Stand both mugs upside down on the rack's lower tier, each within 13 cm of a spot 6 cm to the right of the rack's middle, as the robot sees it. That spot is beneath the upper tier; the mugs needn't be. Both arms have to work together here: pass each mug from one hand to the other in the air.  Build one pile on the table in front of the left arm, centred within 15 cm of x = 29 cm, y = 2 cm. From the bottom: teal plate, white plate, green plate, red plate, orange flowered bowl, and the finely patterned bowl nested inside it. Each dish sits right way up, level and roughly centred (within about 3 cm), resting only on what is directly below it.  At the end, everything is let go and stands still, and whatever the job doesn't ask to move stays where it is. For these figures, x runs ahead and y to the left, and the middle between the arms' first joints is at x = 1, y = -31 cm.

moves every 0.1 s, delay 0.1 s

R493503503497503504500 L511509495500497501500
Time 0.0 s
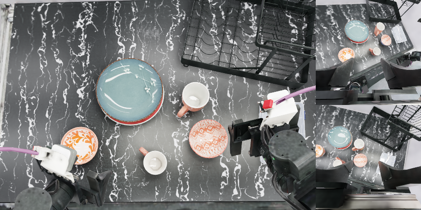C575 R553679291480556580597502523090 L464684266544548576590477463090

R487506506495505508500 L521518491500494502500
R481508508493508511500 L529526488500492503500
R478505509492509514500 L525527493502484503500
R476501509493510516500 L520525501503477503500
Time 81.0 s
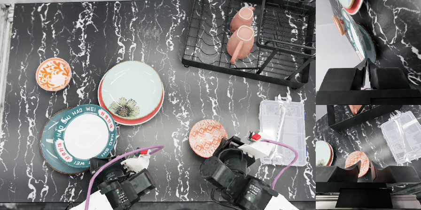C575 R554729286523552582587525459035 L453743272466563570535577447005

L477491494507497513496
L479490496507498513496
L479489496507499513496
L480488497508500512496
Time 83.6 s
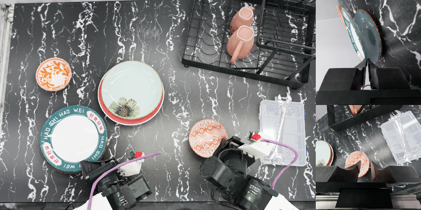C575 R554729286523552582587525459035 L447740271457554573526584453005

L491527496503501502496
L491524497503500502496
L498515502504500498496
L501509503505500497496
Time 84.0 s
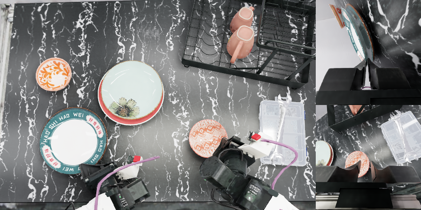C575 R554729286523552582587525459035 L445748269456553573523585452005

L498506501504500499496
L496503500
L495502500
L498497505503499501516
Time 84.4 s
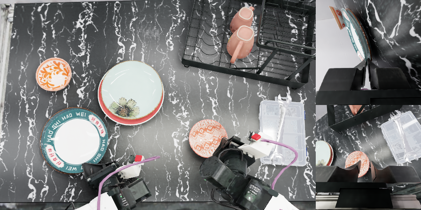C575 R554729286523552582587525459035 L446750270457553573525585453005

L502493510503499500516
L502494509503499500514
L504499506
L509498493
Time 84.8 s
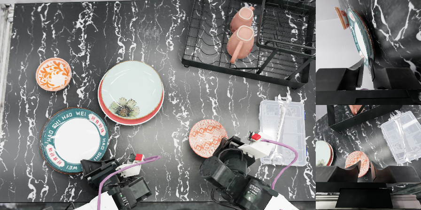C575 R554729286523552582587525459035 L447747272457548576524587458019

L514496481497500498500
L520495470497499498500
L519497461496498498500
L505501467495495499500
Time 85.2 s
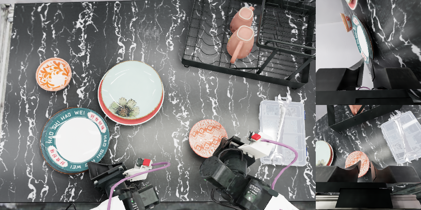C575 R554729286523552582587525459035 L455744268462547580522588459019

L492504475494492499500
L493502495492496499500
L504499510491502500500
L513497519491507499500
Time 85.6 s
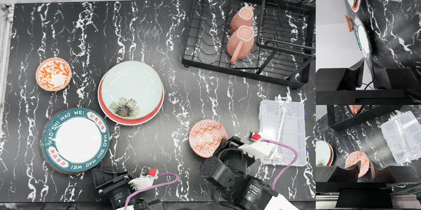C575 R554729286523552582587525459035 L456742265462545581521589460019

L522496528491512498500
L529496533492516499500
L529498533493517500500
L531503534493520501500
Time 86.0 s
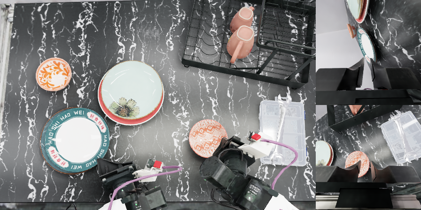C575 R554729286523552582587525459035 L462738274470548583518588456019

L532508536493522501500
L531510533493521499500
L537514536492523497500
L541517537492525495500
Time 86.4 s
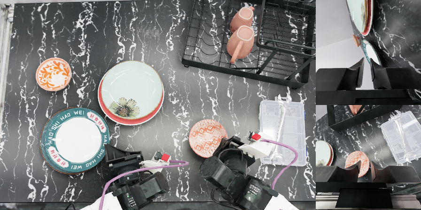C575 R554729286523552582587525459035 L467738283479547585507588453019

L540520535492524495500
L537520533493523496500
L535517529494521495500
L532514526495520494500
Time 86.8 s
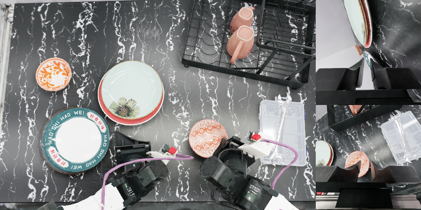C575 R554729286523552582587525459035 L474742292489551586499586449019

L527510519496516493500
L525507518497514492500
L522505517497512492500
L520506518497510492500
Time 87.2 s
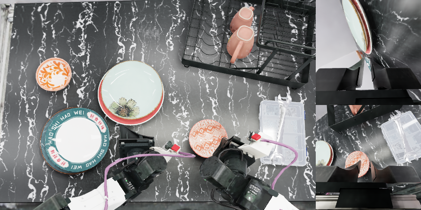C575 R554729286523552582587525459035 L476744296494552585495585448019

L519504515497509492500
L521502515498509492500
L521501515498509491500
L520502516498509491500
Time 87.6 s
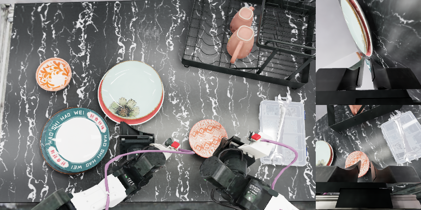C575 R554729286523552582587525459035 L476744299494552585494585447019

L519502517498508491500
L519502515498508492500
L520501512499508492500
L519501509499509491500
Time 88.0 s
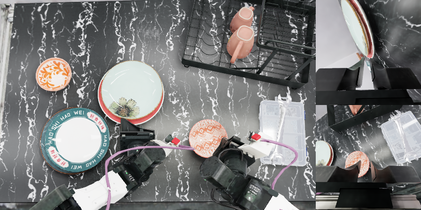C575 R554729286523552582587525459035 L476745301494553585494585447019

L518501508498509491500
L517502507498508492500
L516502507498508492500
L516501506498507492500
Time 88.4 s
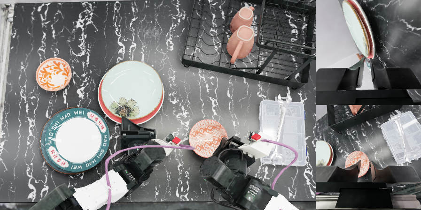C575 R554729286523552582587525459035 L477745302496553585495585447019

L515502504498507493500
L513502502498506495500
L510502501499505497500
L506501500499503498500
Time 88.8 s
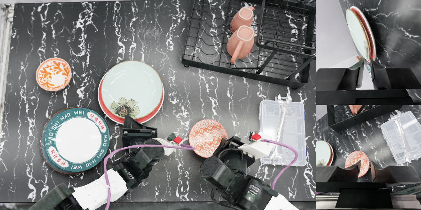C575 R554729286523552582587525459035 L480745303503554584496584447019

L502501500
hold
hold
L498500500
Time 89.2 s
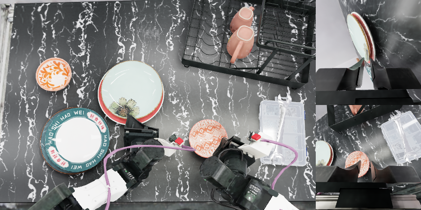C575 R554729286523552582587525459035 L482745303505554584497584446019

L498500500
L498500500
L498500499
L498500499
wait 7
L498505500
L497510501
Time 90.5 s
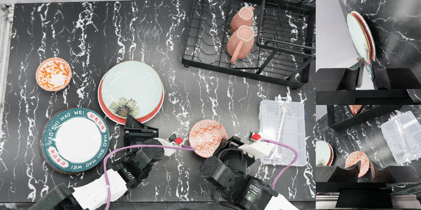C575 R554729286523552582587525459035 L481745303505554584497584446019

L497510501
L497509500
L498508503
L499507507
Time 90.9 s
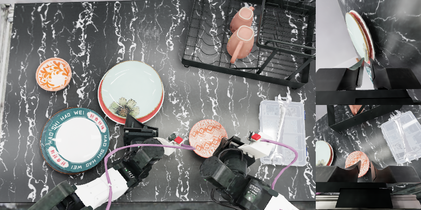C575 R554729286523552582587525459035 L481746304504554584497584446019

L499509510
L500509512
L504506514
L507504516500502498500
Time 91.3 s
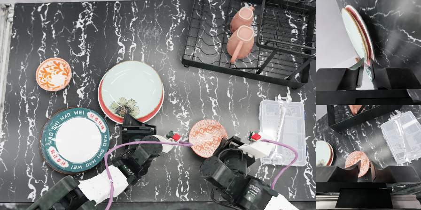C575 R554729286523552582587525459035 L479748306501554584496584446019

L508503512500503498500
L509502508500503498500
L509501504500504498500
L509501504500503497500
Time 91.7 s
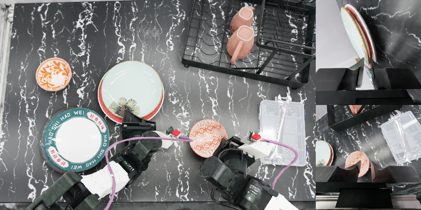C575 R554729286523552582587525459035 L478749308500554584496584446019

L508501504500503497481
L508501503500503497481
L507500503501502498488
L506498504501502498495
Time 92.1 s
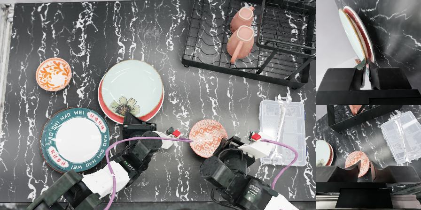C575 R554729286523552582587525459035 L479750308501555584496583445006

L505497504501501498495
L505497503501501498495
L504497502
L503497501
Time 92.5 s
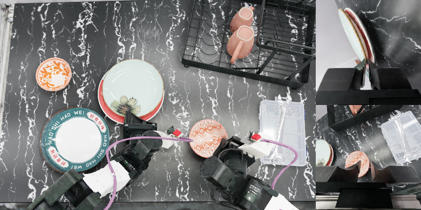C575 R554729286523552582587525459035 L480750309502555584496584445006

L502484499502499497495
L502471497504497495495
L499460482504491495495
L495451468505486494495
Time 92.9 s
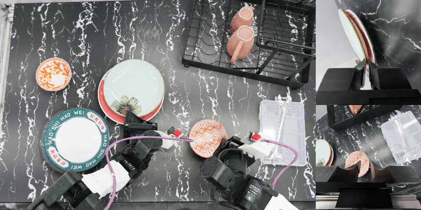C575 R554729286523552582587525459035 L480748308504557582496582444006

L490446455506480495495
L482444449508474497495
L468454451508470499495
L455464453507468502495
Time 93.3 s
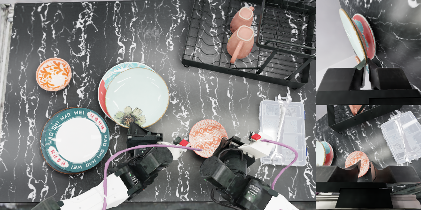C575 R554729286523552582587525459035 L485736295501558582507581442006

L452474464507472505495
L445481468508473507495
L443482470511475507495
L449480475512478507495
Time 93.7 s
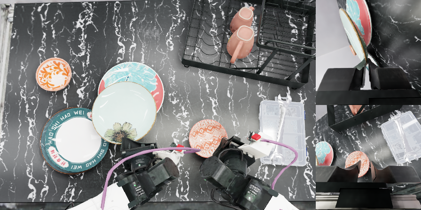C575 R554729286523552582587525459035 L476737284485562577518578440006

L446482477513480507495
L442487479514481509495
L440491480513482510495
L446490484513486512495
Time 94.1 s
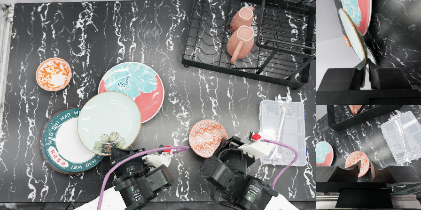C575 R554729286523552582587525459035 L467738278476563574530577444006

L451488487513488513495
L455485491514489513495
L456485492513490513495
L457485493513492514495
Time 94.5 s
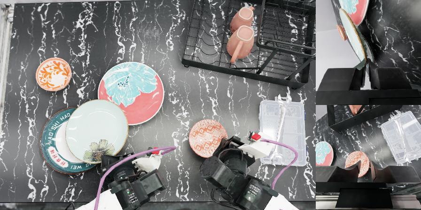C575 R554729286523552582587525459035 L462741274471563572536577447006

L459484494512493514495
L461483495512494515495
L463482496512494515495
L463482496512495515495
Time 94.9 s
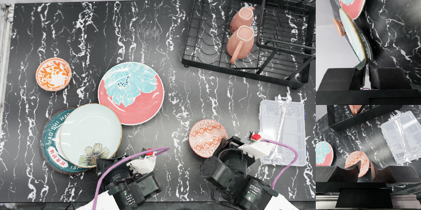C575 R554729286523552582587525459035 L458742272468563571539577449006

L462482496511495516495
L463481497511496516495
L466480499511496516495
L468479500511497516495
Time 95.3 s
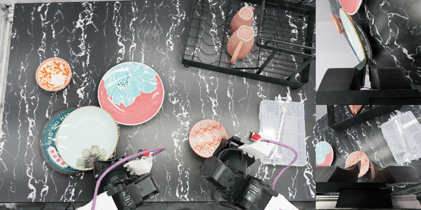C575 R554729286523552582587525459035 L456743271467563570540577450006

L469479501511497516495
L469478501511498517495
L469478501511498517495
L471478502511499517495
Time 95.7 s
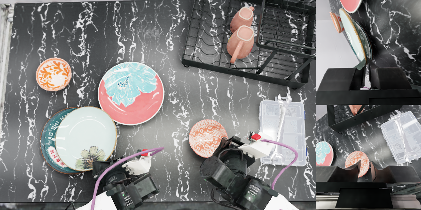C575 R554729286523552582587525459035 L454743270465563570540577451006

L477479504510499515495
L483480505510500513495
L488482506509500511495
L492485506508501508495
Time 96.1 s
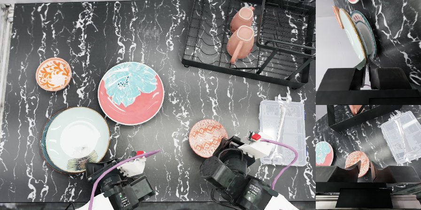C575 R554729286523552582587525459035 L450741270459557571534582454006

L495488505506501506495
L498492504505501504495
L499495503503501503495
L501497502
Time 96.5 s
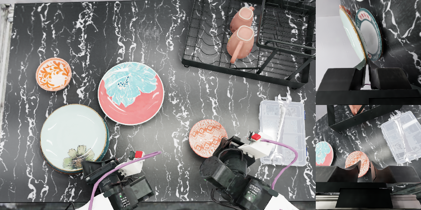C575 R554729286523552582587525459035 L448738271457551574530586458006

hold
hold
hold
hold
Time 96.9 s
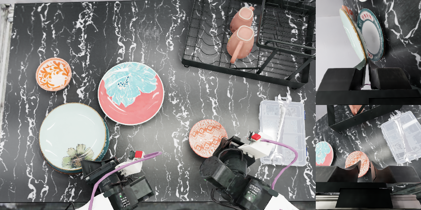C575 R554729286523552582587525459035 L448737271457550575529586459006

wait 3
L494515498495502501495
L487528496491505503495
L486530495491505504495
L493527497492504501495
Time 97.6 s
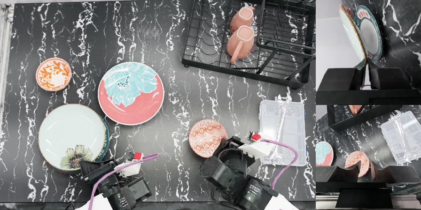C575 R554729286523552582587525459035 L443742270455550574522586454006

L505521501495502496495
L510517502497502493495
L506515500496501494495
L504512498496500495495
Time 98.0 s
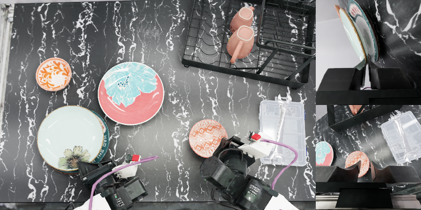C575 R554729286523552582587525459035 L443745270456550574520586454006

L504510498496500495495
L513507506497499493515
L523503514498498492515
L522503513498498492513
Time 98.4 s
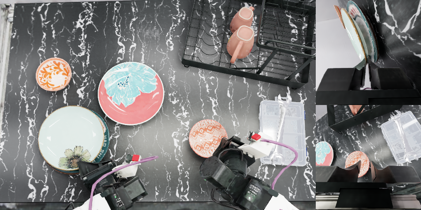C575 R554729286523552582587525459035 L444745271455551574520586453019

L521503510498499492500
L519501493498500492500
L520497480497500494500
L526496468496499494500
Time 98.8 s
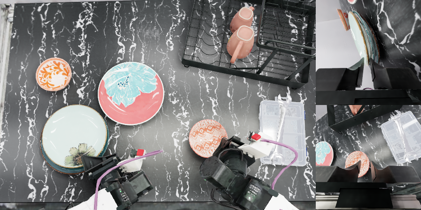C575 R554729286523552582587525459035 L449743273457550575523586455020

L526498461496498494500
L515503462495495495500
L506505463494493496500
L502507465493492496500
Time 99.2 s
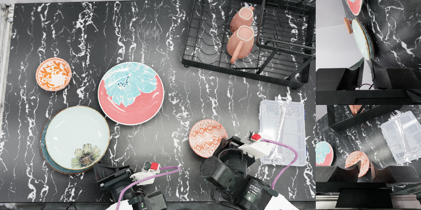C575 R554729286523552582587525459035 L458740266462548579521588457020

L503508467492492495500
L503511476492491496500
L501513485492490496500
L500514491492490497500
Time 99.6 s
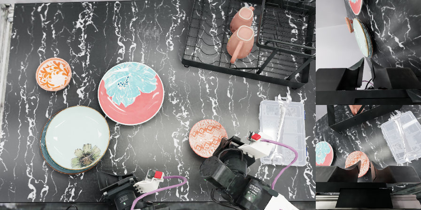C575 R554729286523552582587525459035 L461739262462546580521589459020

L500514493492492497500
L501514495493492497500
L502514496493493497500
L505514498494494497500
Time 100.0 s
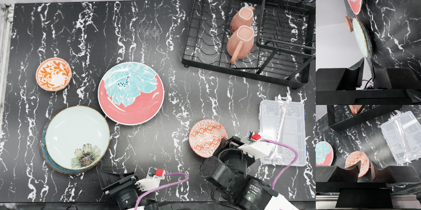C575 R554729286523552582587525459035 L461740263459546579521589459020

L504513496494495496486
L503512495494495496486
L502511493493496496490
L501511493493496496500
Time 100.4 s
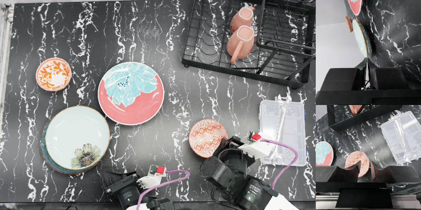C575 R554729286523552582587525459035 L462741264459545579521589460003

L501511492493495496500
L501511492493495496500
L501510492493495496500
L500510492493496497500
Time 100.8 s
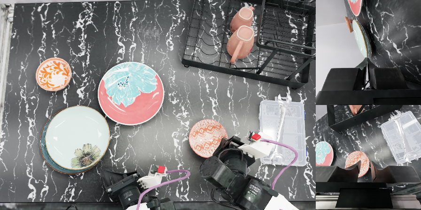C575 R554729286523552582587525459035 L462741264459546578522589459002

L499509492494496497500
L498508493495497498500
L498505495496498499500
L499503497
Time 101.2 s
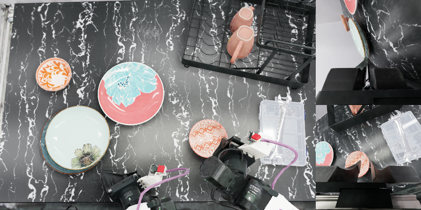C575 R554729286523552582587525459035 L462743263458551575525586456002

L499501499
hold
hold
hold
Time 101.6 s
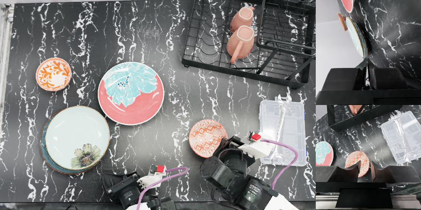C575 R554729286523552582587525459035 L462744262457552574526585455002

L508489516501507500534
L516479532501515500534
L522476544501521500526
L526474549503525500500
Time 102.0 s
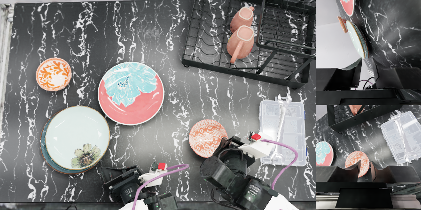C575 R554729286523552582587525459035 L465741268464556575527583451035

L521482540504523504500
L523490540504524506500
L525493542504524506500
L522494537504520503500
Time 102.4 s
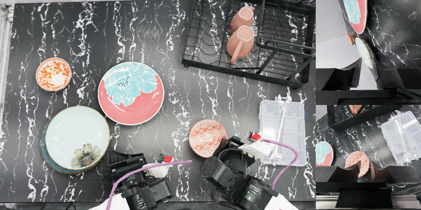C575 R554729286523552582587525459035 L469739278477555581513584447035

L527493539504521500500
L529493537503522498500
L528495535503521498500
L522494526503516498500
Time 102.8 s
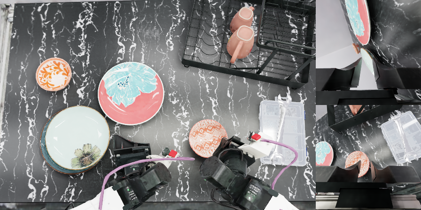C575 R554729286523552582587525459035 L473739289489554583504584446035

L521500518503514498500
L517508512502511499500
L512514509501509499500
L509514508501507499500
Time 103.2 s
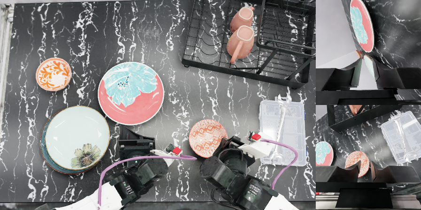C575 R554729286523552582587525459035 L477741293497554584498584446035

L509509507502506497500
L509506507503505497500
L509506507503505497500
L507507506502505497500
